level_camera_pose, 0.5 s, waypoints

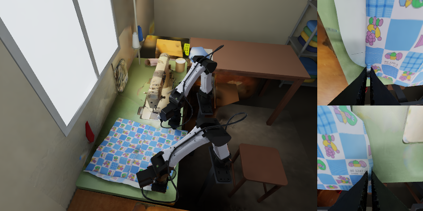R 99 935 687, 1 100 -5, 24 5 97, 9. L 10 922 325, 1 100 3, 22 -3 97, 8. Camera 964, 0 73 68, 100 0 0
R525734422501600495524505597009 L503731331501600503522497597008

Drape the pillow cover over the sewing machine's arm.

R526734424503600498525501597000 L501733330501600501522499598000
